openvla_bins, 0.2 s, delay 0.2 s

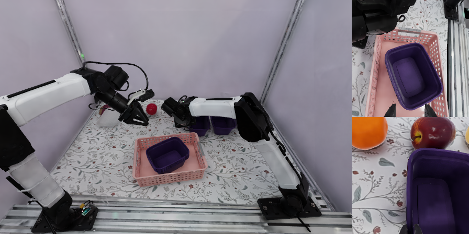R 58 24 857, 19 12 97, 97 -17 -17, 5. L -117 16 612, 73 57 38, 12 44 -89, 28. Camera 638, -2 -78 -63

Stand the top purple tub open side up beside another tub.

128 128 128 128 128 128 108 128 128 128 128 128 128 79
